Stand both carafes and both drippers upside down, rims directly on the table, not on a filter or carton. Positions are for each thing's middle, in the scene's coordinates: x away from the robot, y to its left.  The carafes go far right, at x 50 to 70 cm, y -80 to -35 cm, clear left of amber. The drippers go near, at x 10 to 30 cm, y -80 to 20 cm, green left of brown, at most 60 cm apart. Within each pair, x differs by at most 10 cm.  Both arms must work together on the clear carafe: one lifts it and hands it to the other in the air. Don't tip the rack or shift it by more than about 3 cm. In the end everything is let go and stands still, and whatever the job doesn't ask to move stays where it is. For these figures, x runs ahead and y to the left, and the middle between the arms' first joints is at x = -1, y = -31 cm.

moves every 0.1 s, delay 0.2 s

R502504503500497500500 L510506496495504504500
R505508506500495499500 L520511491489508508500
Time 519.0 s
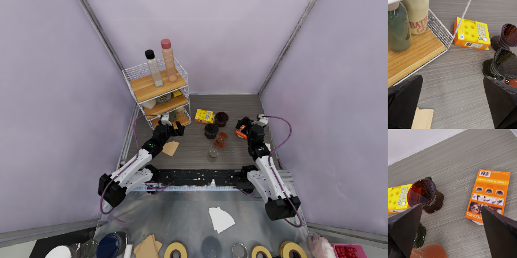C561 R580685364517526595592530475087 L470688363535530589592471473086

R512512507499495499500 L536511487483514513500
R518511508501496499500 L548501485482518514500
R519504506502498500500 L559496481481522518500
R517500504503499500500 L565498476480525522500
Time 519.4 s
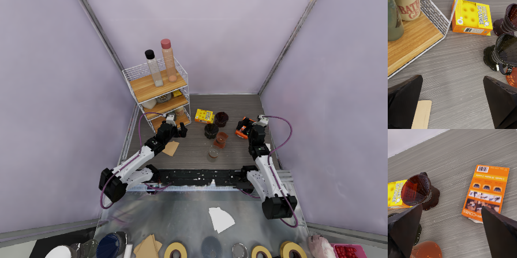C561 R583690364516530594592529475087 L476693361538544581592476469086

R509494504504498500500 L568502473481527526500
R502490505505498499500 L567505471482528528500
R499490505505498498500 L565508469486528528500
R499490504505498498500 L564507467488528527500
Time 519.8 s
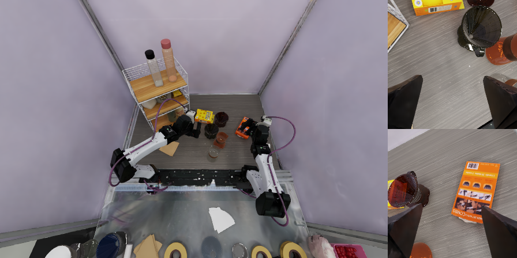C561 R589695364517534593591530472087 L500692356546565560586486450086

R500491504505499498500 L560507467491527522500
R501491504504499498500 L556506469493525518500
R500492503504499498500 L545507476496520512500
R501493502503500499500 L539507483498516508500
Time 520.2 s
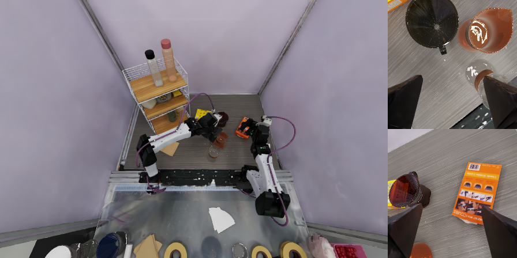C561 R588694365516533593592530474087 L524695348543581539571497429086

R500495502 L523509494499509504500
R500497501 L514509504501503501500
L506504506
L505498505
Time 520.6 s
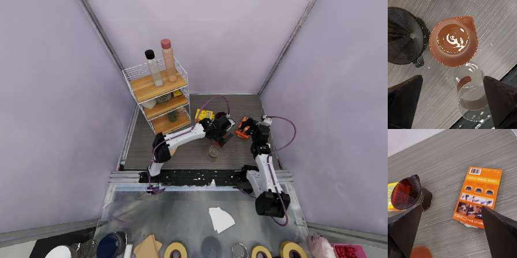C561 R588692366516530594592530475087 L536699343541586531560500420086

L505498503
L504498503
L504498502
L504498502
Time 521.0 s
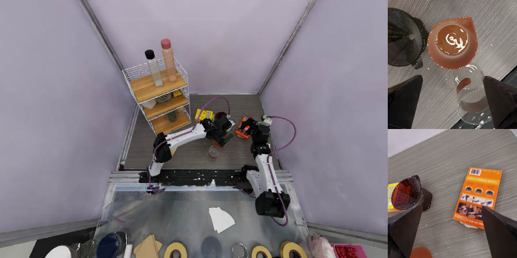C561 R588692366516529594592530475087 L537700343541586531560500420086

L504499502
L503499502
L502498502
L502497501
L502497501
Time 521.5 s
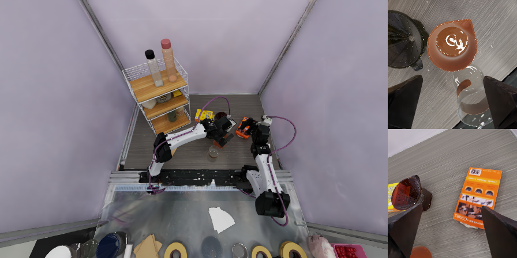C561 R588692366516529594592530475087 L538700343542585531559500420086

L502497501
L501497501
hold
hold
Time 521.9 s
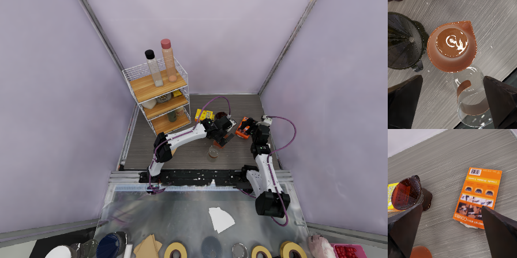C561 R588692366516529594592530475087 L538700343542585531559500419086

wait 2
L507504505500503499500
L514507511500505498500
L518513516500506498500
L518519519500505499500
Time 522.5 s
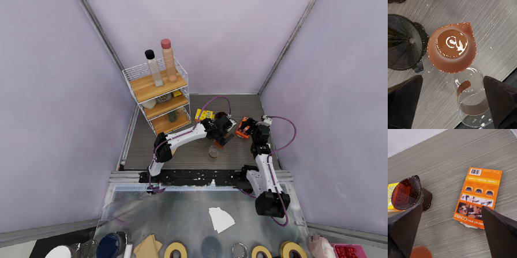C561 R588692366516529594592530475087 L539700344543585531558500419086

L514521516500502500500
L512520511
L509517507
L507513505
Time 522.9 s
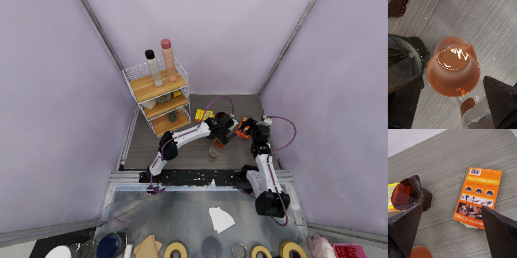C561 R588692366516529594592530475087 L544706349544585530555501417086

L504509503500500499500
L500509502
L496509499498499502500
L494508498498499503500
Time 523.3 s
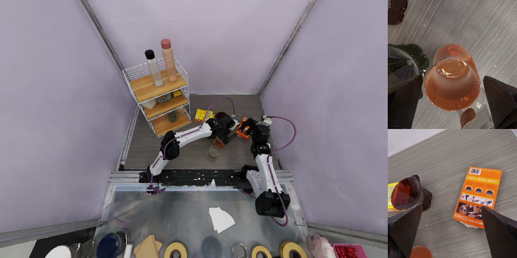C561 R588693366516530594592530475087 L547708350546584531555500417086

L494508498498499503460
L494508498498499503460
L494508498498499503460
L494508498498499503460
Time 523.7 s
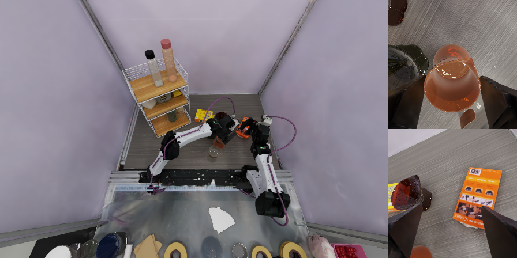C561 R588692366516530594592530475087 L547708350546583531555500417073

L494507498498499503460
L494507498498499503460
R496505494496497507500 L491500495497499505490
R491510489491494514500 L489493492496498507490
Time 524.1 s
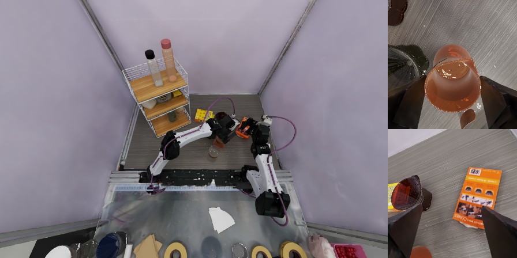C561 R588692366516530594592530475087 L547708350546583531555500417073

R488513480486493524500 L499475494497495500490
R485515474483492530500 L511457497499492492490
R481512466481492537500 L529447495499486479490
R476510460479491542500 L544442494500480469490
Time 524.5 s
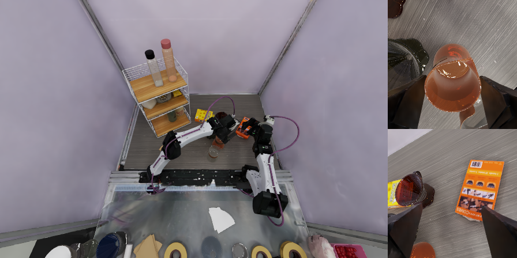C561 R589693363512537592588539473087 L545707349541587528557500418073

R472503457480490544500 L552443495500475462490
R469499456481489545500 L556437497501473455490
R468494459484489545500 L542437516504469452490
R468492462485489546500 L527433536508466450490
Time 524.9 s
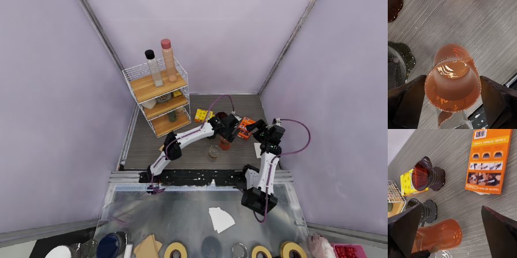C561 R589691353498551586571561466087 L554702347549581533569487429073

R469493469487490547500 L518432544510466450490
R470492474490492547500 L515433545511468450490
R468496478491495547500 L513437537510473455490
R469496480491497548500 L512441527509478459490
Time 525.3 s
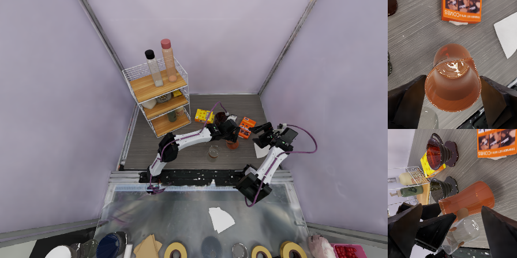C561 R587689345475558578543579455087 L559703350558566548580467450073

R471493484492500548500 L511445518508485467490
R474492488491503550500 L508449513508489474490
R478491492491506550500 L507445510508493478490
R481490495491508549500 L507443508508495481490
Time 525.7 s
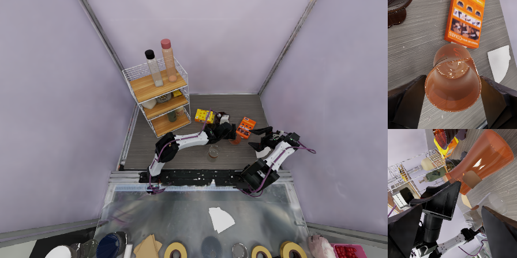C561 R583691341454552572509583445087 L559706355559554560580452464073

R485489500493509544500 L506443507508496482490
R488490504494509539500 L506443506508496483490
R489492508496508532500 L505444506508497484490
R490494511497507527500 L505444506508497484490
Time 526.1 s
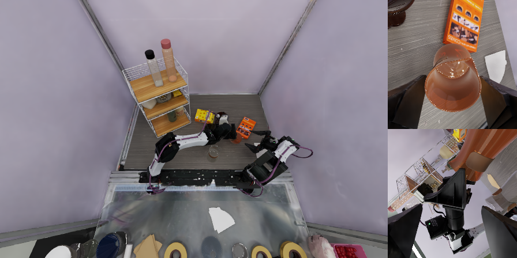C561 R581691340442540570477575438087 L560706356560552561579449466073

R489494513499505520500 L505447506507497485490
R486493514501503515500 L505457504506498488490
R485492511503502511500 L505475503504499492490
R485493508503501510500 L504492502502500496490
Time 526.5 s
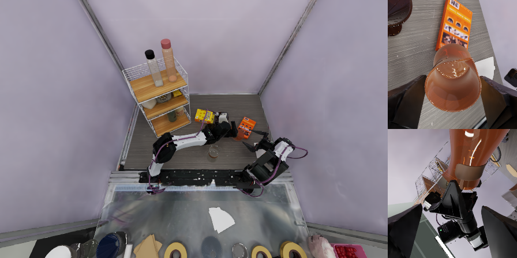C561 R579692343440534572460565436087 L560696358562544565575444466073

R488494504501501511500 L503503501
R488495501500499511500 L502507500
R490496498500499510500 L501509499
R490497496501498509500 L501509499
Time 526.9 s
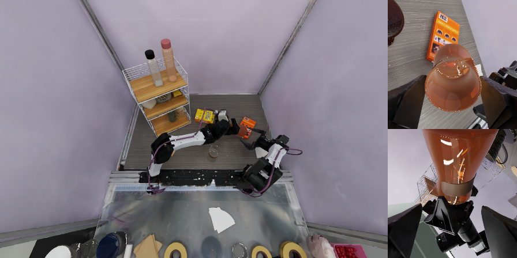C561 R576691347441533574459566437087 L561690359564537567571440465073

R491498495501498509500 L501509499
R491499494501498508500 L501509499
R490499494501497508500 L501509499
R490499493501497508500 L501509499
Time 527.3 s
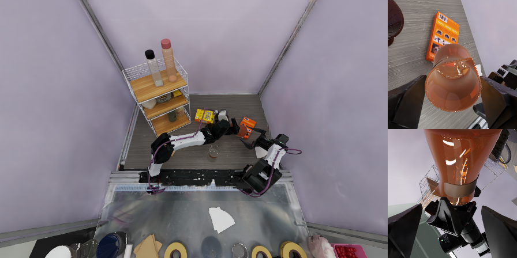C561 R576691348441532574457565438087 L561690359564537567571439465073

R491498494501498507500 L501508499
R494496496501498506500 L501507499
R496497497501499504500 L501504499
R498497499 L501502499
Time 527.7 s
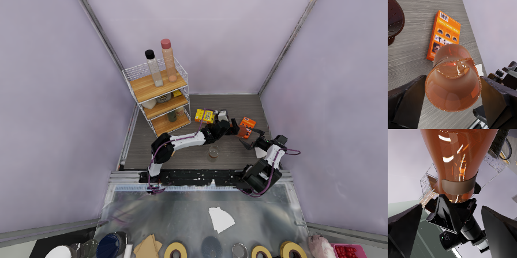C561 R575691346439529574455564437087 L561691359564537567572440465073

hold
hold
hold
hold
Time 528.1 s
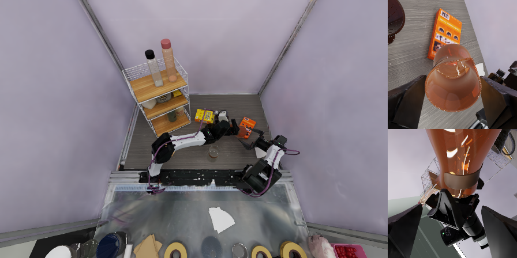C561 R574690346437526573454564438087 L561692358564538567572440465073

R501504504500501498500
R502507509500502497500
R501510515502503495500
R501511520504504494500
R500514525503505493500
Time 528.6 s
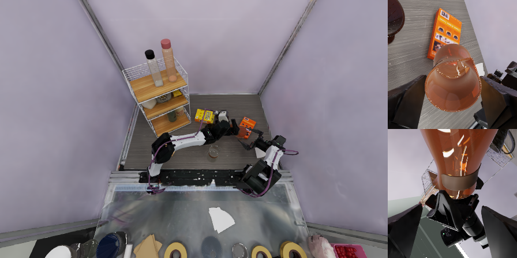C561 R573691346437526573453562437087 L561692358564538567572440465073

R500515530503506493500
R499512532503507494500
R498510532503507494500
R498507531503507495500
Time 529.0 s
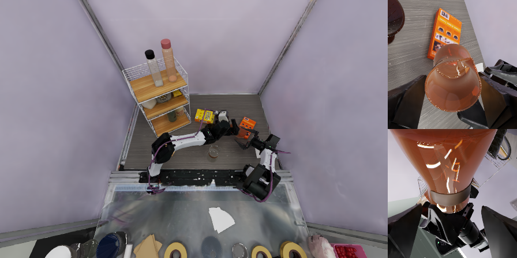C561 R568696350435526571455562436087 L561692358564538567572440465073

R498505530503507495500
R498504525503506495500
R499503520503505495500
R502502516503505496500 L500498500
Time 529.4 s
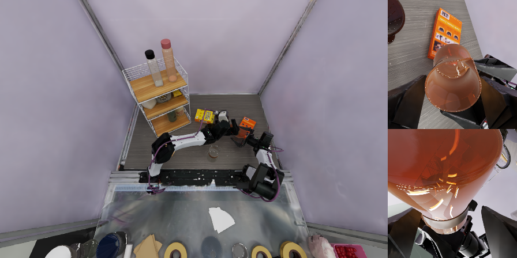C561 R563700355434528570456561434087 L561692358564538567572440465073

R506501513503505496500 L501497500
R508501511503506496500 L501497500
R508500510503506495500 L501497500
R508500510503505495500 L500497501
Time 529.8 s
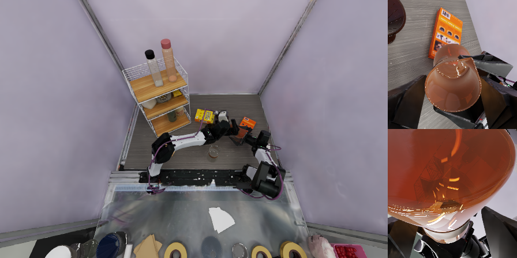C561 R562700357434528570456561434087 L561693358564539567572441465073

R508500510503505495500 L500497501
R507499508503504496500 L500497500
R505499507503503497500 L501498500
R503499505502502498500 L501498500
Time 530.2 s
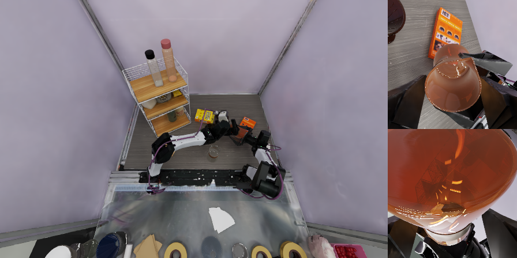C561 R562701358436529571455562435087 L561693358564539566572441465073

R502499503 L500498501
L500498500
hold
hold
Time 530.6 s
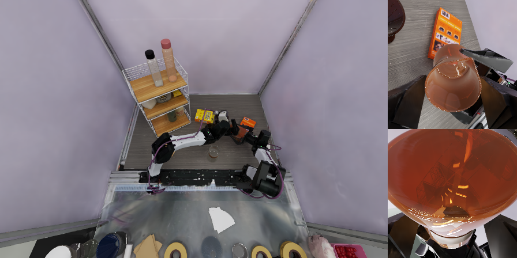C561 R564701359439529574455564438087 L561692358564539566572440465073

hold
R500499499500499501460
R500499499500499501460
R499499499500499500460
R499499499500499500460
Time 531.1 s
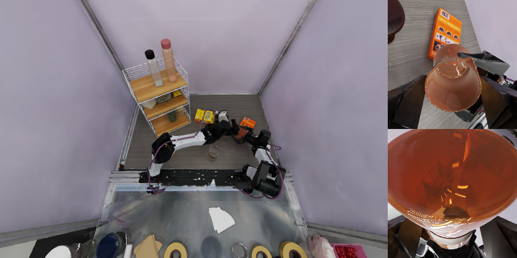C561 R564701359439529574455564438071 L561692358564538566572440465073

R499499499500499501460
R499499499500499501460
hold
hold
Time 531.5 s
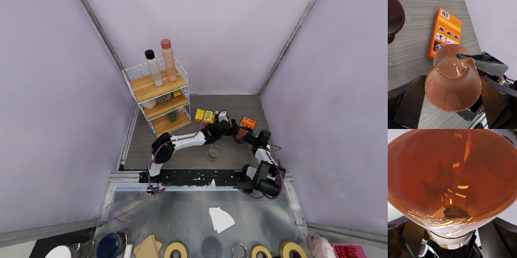C561 R564701359439529574455564438068 L561692358564538566572440465073

L500499501500500500514
L500499501500500500514
L500499500500500500514
L499502499
R500498500 L498505499499500503500
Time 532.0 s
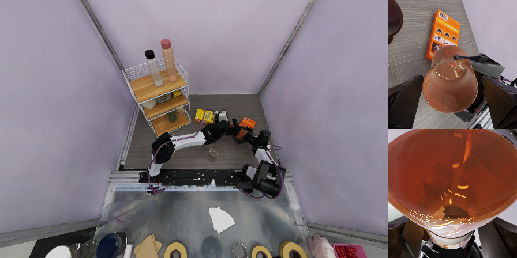C561 R564701359438529573455564437068 L562691359565537567571439464085

R500498500 L497505499498500503500
R500498500 L497505499498500503500
R506498508504500497490 L489504491499500505500
R513498515507499496490 L482502482499500506500
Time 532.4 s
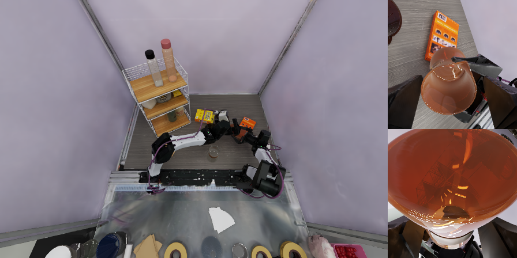C561 R563701359438529573455563437068 L562691359565537567571439464085

R524499529512501490490 L471502466499504511500
R532497541518504483490 L462504452499508515500
R534487551526505473490 L461512442500517524500
R533480557532506466490 L463521440500523531500
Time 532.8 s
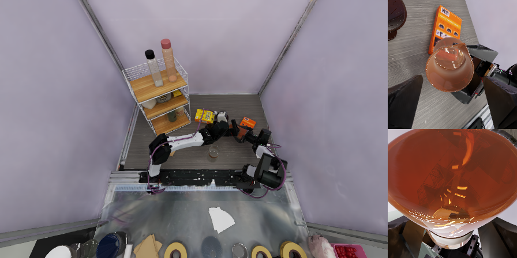C561 R566704363438529572456563436068 L557690354565540565573441464085

R535477561535507461490 L461530446500528538500
R535478562535509458490 L455537451499530542500
R534486561533510456490 L450528460499532542500
R531492560531510455490 L446514465499532540500
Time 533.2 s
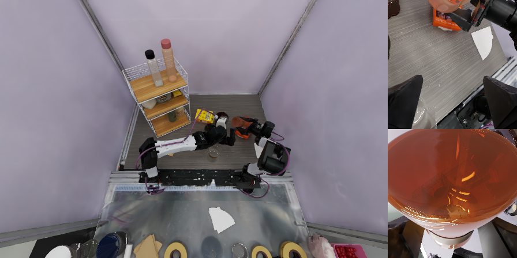C561 R576700378447526581473585454068 L548689338566554553575458449085

R527500559528509453490 L445506465498533537500
R526505559526509451490 L444507464498533537500
R525511558524508449490 L447512465497530534500
R524514557522508448490 L450515466497528532500
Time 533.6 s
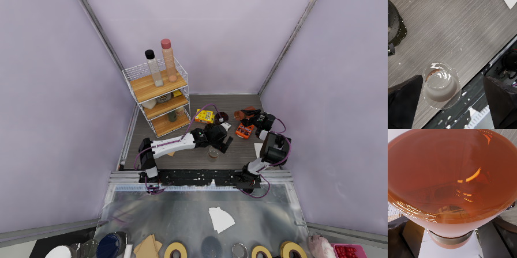C561 R583701394459525588505597476068 L537691329556575535568482429085

R527514556521509447490 L461520471497524527500
R529512554520510447490 L470524477497520523500
R533506553519511447490 L484525489498512515500
R537501553519512447490 L496526498499505509500
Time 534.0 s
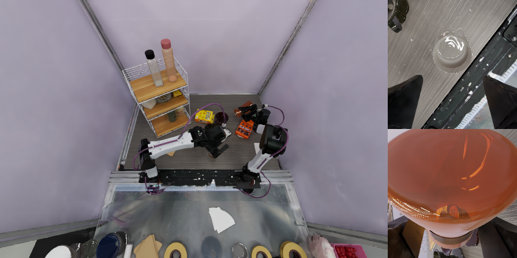C561 R586710408471528592545588488068 L525691321544587523552497415085

R542495552518513447490 L501523501499502506500
R545491550518515448490 L500521500499502505500
R548486547516517448490 L499520500499502505500
R550481544516518449490 L498520499499502505500
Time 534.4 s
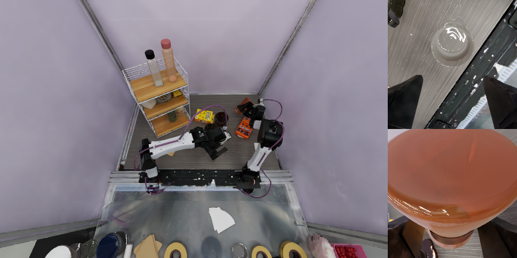C561 R593718420486528595579561493068 L524693320541589521548499412085

R547478539514518453490 L497520499499502506500
R544476535513517457490 L497520499499502506500
R536479527512515466490 L497517499499502505500
R529482522512513473490 L498513499499501504500
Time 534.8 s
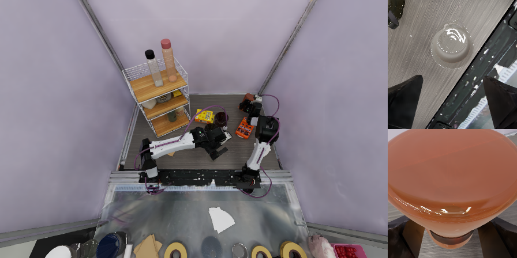C561 R603721431505524597596524489068 L524694321540589521547499412085

R520493513509510484490 L499506499
R514501507507507491490
R510494505507506495490
R509485505508506496490
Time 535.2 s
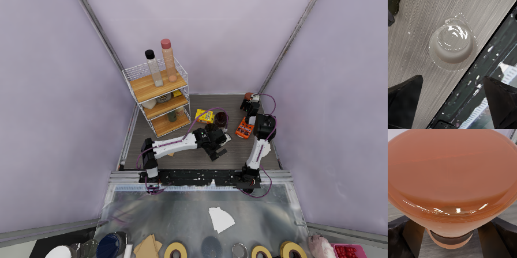C561 R609725436515521597599504484068 L523698320537591520546501411085

R509480505509506496490
R509480505508506496490
R508480505508506496490
R508481504508506496490
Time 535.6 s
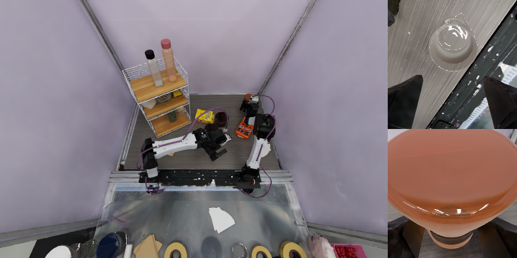C561 R609727436515521597599503484068 L523698320536591520546501411085

R507482504507505496490
R505485504506503497490
R503490503504502498490
R502494502
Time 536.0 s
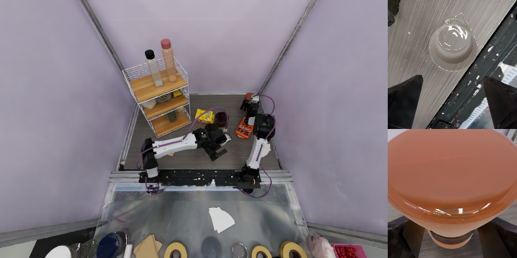C561 R611724436519516597598501481068 L523698320536591520546501411085

R500497501
hold
hold
hold
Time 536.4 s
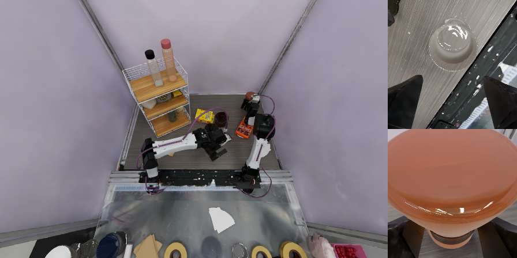C561 R612722437521513597598500479068 L523698320536591520546501411085

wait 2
R500505500 L507506504500500499500
R500510500501499500490 L514514508501501498500
R500514500 L519522511
R500516500 L521529513
R500515500 L516530511
R500511500 L512530509
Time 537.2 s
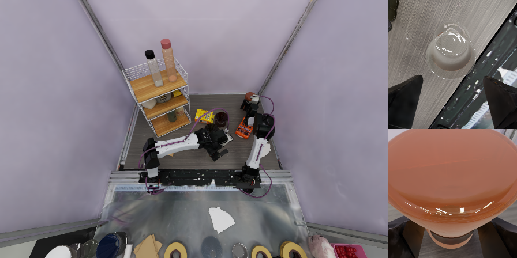C561 R611725437521513597598500479068 L527701321538590520546500411085

R500509500 L507526507500500501500
R500509500 L505523507
R500509499 L502517506
R500509499 L498513505
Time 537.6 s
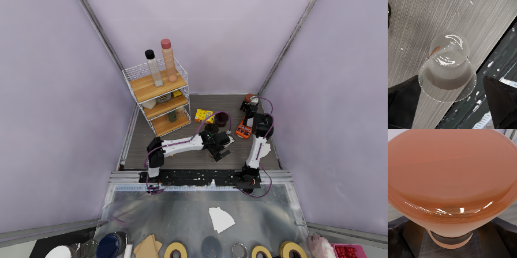C561 R611728437521512597598500479068 L531708322538590519545500411086

R499509498497499501490 L497507504
R499508498496499501490 L496504504
R499508498496499501519 L496503503500499501460
R499508498497499501519 L496503504500499501460
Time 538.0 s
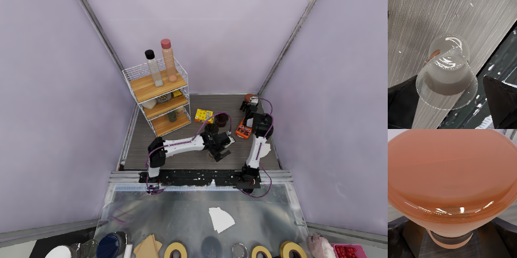C561 R611728438521510597598500479068 L531710322538590519545500411086

R500508498497500501518 L496503503500499501460
R500509497496500501500 L496503504500499501460
R500509497496500501500 L496503504500499502460
R500509497496500501500 L496503504500499502460
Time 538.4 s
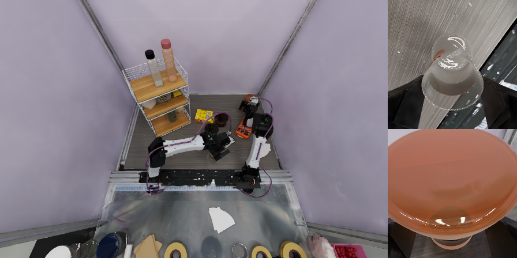C561 R611727438521510597598500479086 L531710322538590519545499411072

R500508497497500501500 L496503504
R497509486492499502500 L493495504499498503490
R495510474487499504500 L490486503498497505490
R490506453480499507500 L502473507498495498490
